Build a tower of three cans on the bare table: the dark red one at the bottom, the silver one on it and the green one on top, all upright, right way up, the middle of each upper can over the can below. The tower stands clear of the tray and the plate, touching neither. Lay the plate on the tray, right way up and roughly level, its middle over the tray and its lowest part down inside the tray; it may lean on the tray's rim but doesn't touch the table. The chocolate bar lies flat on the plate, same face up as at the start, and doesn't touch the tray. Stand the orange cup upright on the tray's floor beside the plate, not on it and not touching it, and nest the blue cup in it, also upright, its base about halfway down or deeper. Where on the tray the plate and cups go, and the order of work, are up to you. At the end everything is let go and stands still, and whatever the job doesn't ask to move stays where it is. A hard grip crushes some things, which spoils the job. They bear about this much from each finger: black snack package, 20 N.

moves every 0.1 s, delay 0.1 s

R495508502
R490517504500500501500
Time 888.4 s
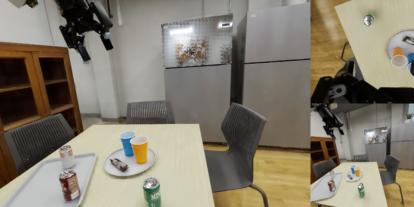C513 R463494366530595510415522547086e405441246

R482528507499499502500
R476536510
R472541511500500503500
R479531509
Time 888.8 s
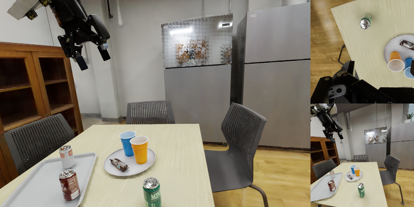C513 R457503367528596508413522545086e405441246

R479531508500501503500
R478532509500500504500
R474537511500500504500
R478532509501500504500
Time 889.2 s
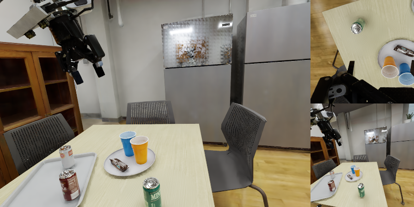C513 R452511369526596507413520544086e406440248

R477533509500500504500
R476535510500501504500
R473538511500500504500
R477532510500501504500
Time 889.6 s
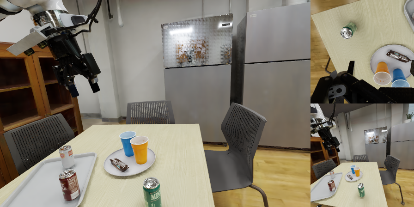C513 R445523372521597506411517543086e408438251

R477533509500500504500
R476535510500500505500
R473539511499500505500
R477532509499501504500
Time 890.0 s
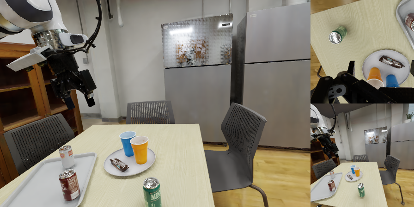C513 R439533374517598506410513542086e410436256

R477533509499501504500
R476535510499501505500
R473539511499500505500
R477532509500500504500
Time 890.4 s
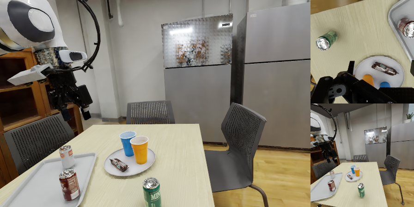C513 R433543376513599504409511541086e412434263

R476534510499500504500
R475535510499501504500
R472539511499501505500
R477532509499501504500
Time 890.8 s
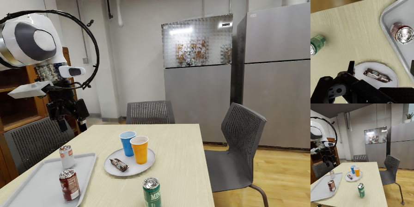C513 R426554379510599503408508539086e414433272

R476534510499501504500
R475535511500501504500
R472538512500501505500
R476532510499501504500
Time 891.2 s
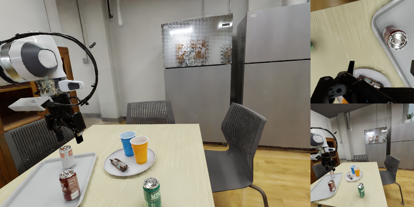C513 R420564381506600502408505538086e416433282

R477532509499501504500
R479529510499501504500
R479526511500501503500
R481523511500501503500
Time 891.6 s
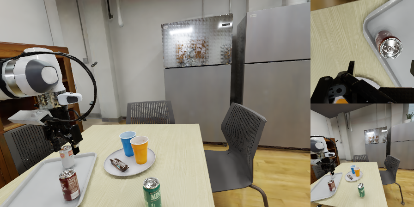C513 R415572382504600501407503538086e418433290

R484518511
R487514511
R489511510
R490509510500501500500
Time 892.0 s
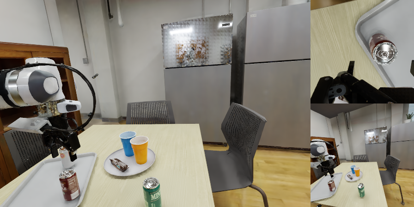C513 R411579383501600500407501538086e419434297

R491508509
R492507509
R492507508500501500500
R493507508
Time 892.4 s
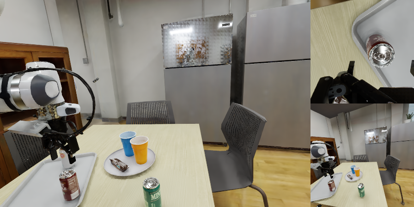C513 R409581384501600500408501538086e420435301

R494504507
R495502507
R496500507
R497499506
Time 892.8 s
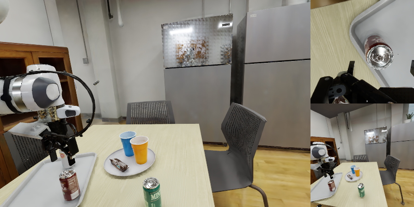C513 R409583384500600499408500538086e420436303

R497499506
R498499505
R498499505
R499499503
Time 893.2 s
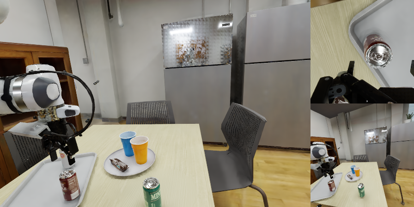C513 R408583386501600500408501539086e420436303

hold
hold
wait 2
R500508500
R500516500
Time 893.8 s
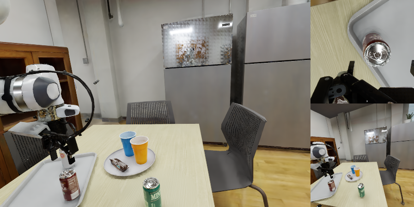C513 R408583386501600500408501539086e420436305

R501526500
R501534500
R503537500
R503537500
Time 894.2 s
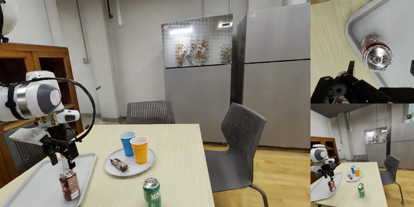C513 R407590386501600500408501538086e422439310

R503533501
R502529502
R502524503
R502520503
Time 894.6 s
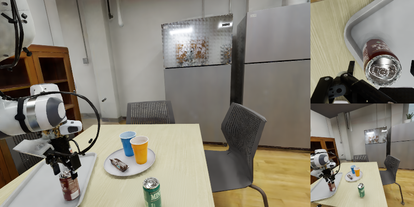C513 R407599385500600500408500538086e424443319

R502515503
R503511502
R503506502
R504503502
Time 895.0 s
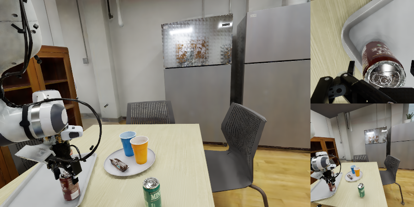C513 R407603386500600499408500539086e424445323

R504501502501500500460
R504500501501500500460
R504500501500500500460
R505500500500500500460
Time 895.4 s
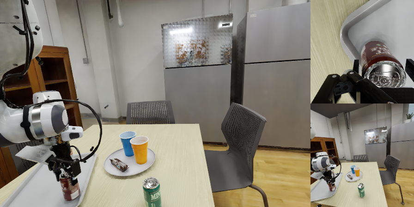C513 R407604386500600500408500539064e424445323

R504500500500499500460
R503497499500499500460
R503497499500499500460
R503497499500499500460
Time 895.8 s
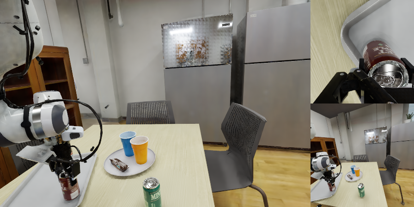C513 R407604386500600500408500539059e424445323

R503497499
R503497499
R503497499
R502497499
R502492499
R500487498
R499476498
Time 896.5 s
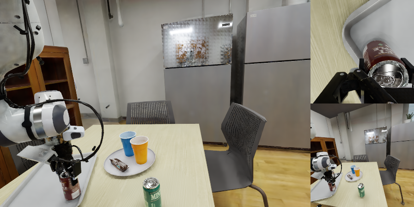C513 R408603386500600500408500538059e424445323

R499467497
R499456495
R500449494
R500460492
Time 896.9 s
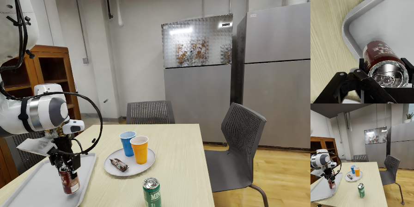C513 R408595388499600500408499538059e424442316

R501473491
R500486490
R500495490
R499497492
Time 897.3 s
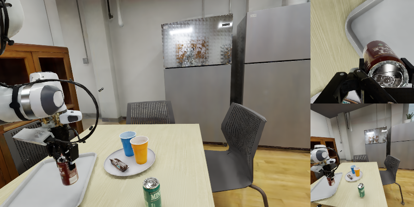C513 R408588388500600501407500538059e422438310

R499497494
R499496496
R499496497
R500497498
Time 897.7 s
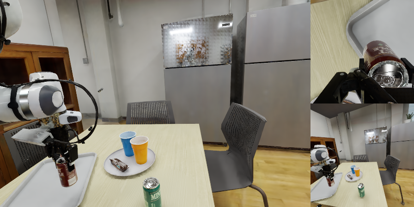C513 R408588386500600500408500538059e422438309

hold
hold
hold
hold
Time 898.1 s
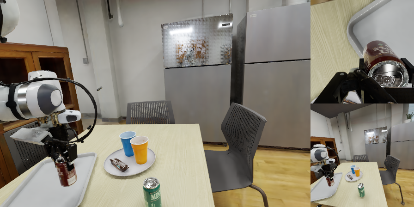C513 R408587386500600500408500538059e422438308

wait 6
R507502500
R515502499
R529504497
R540505496
R541505495
R544505495
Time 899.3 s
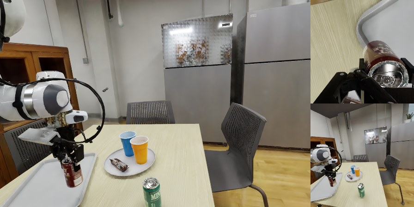C513 R418589384500600499408501538059e424438308

R544505495
R546506496
R533504498
R533506498
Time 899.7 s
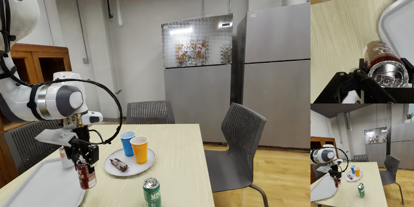C513 R429590382500600498408501538059e427438307

R535508498
R538510498
R541514498
R539517498
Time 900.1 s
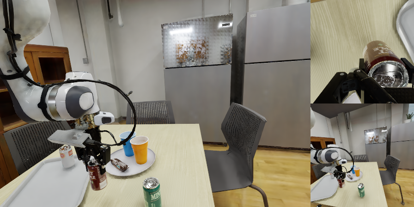C513 R440591380500600498408501538059e430438307

R531517500
R522520502
R515522504
R510519506
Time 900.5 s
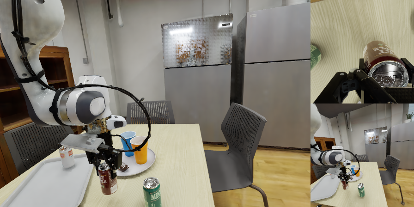C513 R449595378499600499408500539059e434440310

R507519507
R506518509
R506517509
R505516509
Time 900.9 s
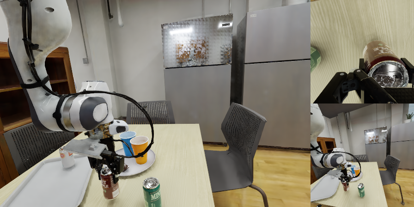C513 R450599378499600499408499538059e436441313

R504515509
R503515509
R503515509
R503512508
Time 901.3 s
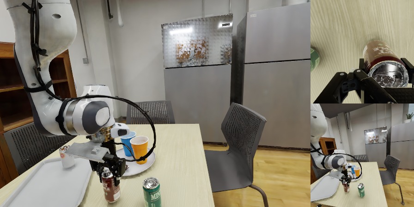C513 R450601378499600499407499538059e437443315

R502510508
R502507508
R502506508
R502505508
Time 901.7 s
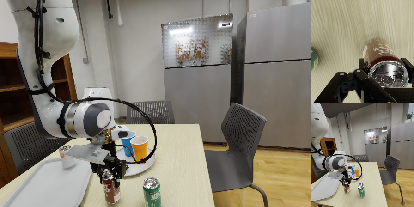C513 R450603378498600499407499537059e438444317

R502505508
R502505506
R501504504
R501503502
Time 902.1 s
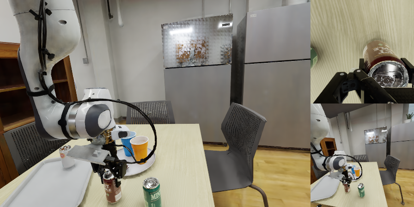C513 R451604379500600500407500538059e438444318

hold
hold
hold
hold
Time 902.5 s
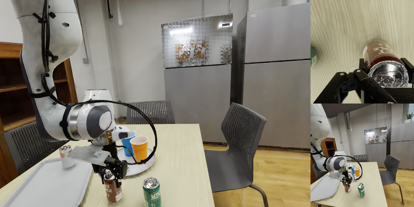C513 R451604380500600500408500538059e438445319

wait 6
R500498500500500500528
R500498500500500500528
R500498500500500500528
R499499499500500500521
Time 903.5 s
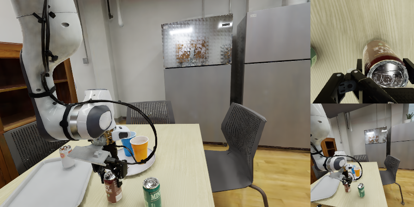C513 R451604380500600500408500538070e438445319

R499500498500500500512
R498501497
R498501497
R498501497
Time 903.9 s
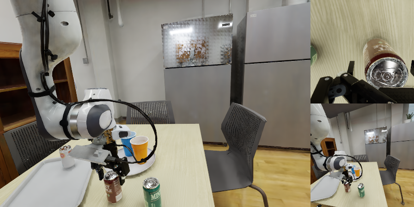C513 R451604380500600501408500538086e438445318

R498501497
R499501498
hold
hold
hold
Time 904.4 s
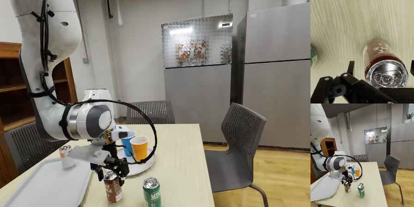C513 R451604380500600500408500538086e438444317

R500491500
R500482500
R500469500
R499459498
R492457503
R484458508
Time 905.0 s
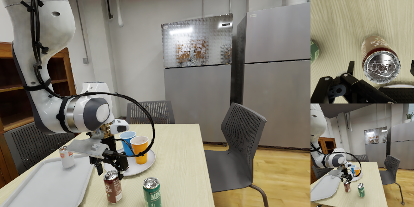C513 R450595382501600501408500539086e435441313

R474468515
R467478520
R463485526
R469491524498501502500
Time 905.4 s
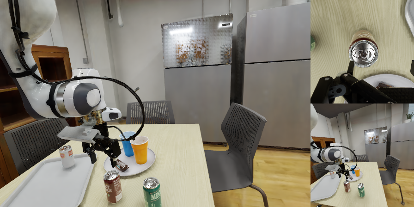C513 R442587386502600502407501537086e430438307

R469494527498501502500
R468496529497501502500
R464498533497501502500
R469500529497501502500
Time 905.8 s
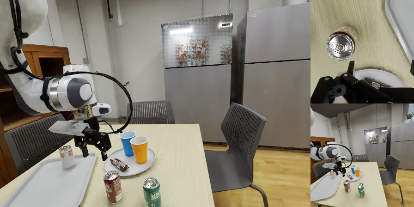C513 R434584392502600502407501538086e428438308

R469502531497501502500
R469504532497501501500
R465504535
R470504531
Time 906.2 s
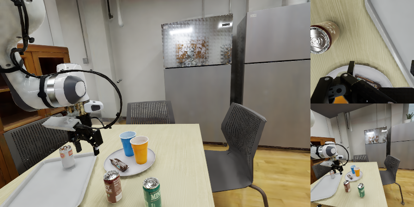C513 R425583400501600502408500538086e427439312

R469505532
R468505533
R465504536
R470505531
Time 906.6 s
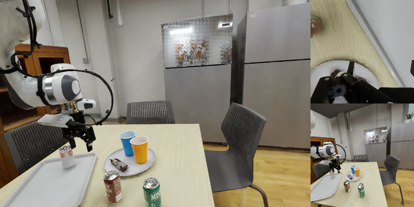C513 R415582407501600502408500538086e425442317

R469505531
R468506533
R465505536
R470506531
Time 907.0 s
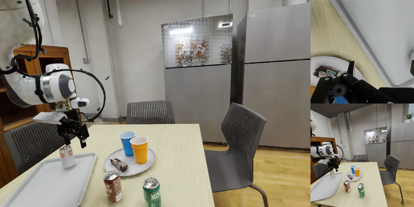C513 R404582416501600502408500538086e423445323

R468506532
R467506533
R464506536
R470506531
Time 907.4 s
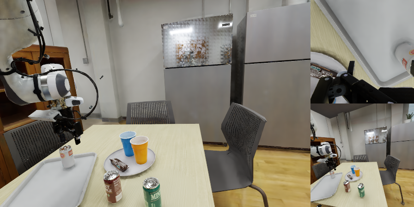C513 R395581424501600502408500538086e421449328

R471507530
R473508529
R475507527
R477507525
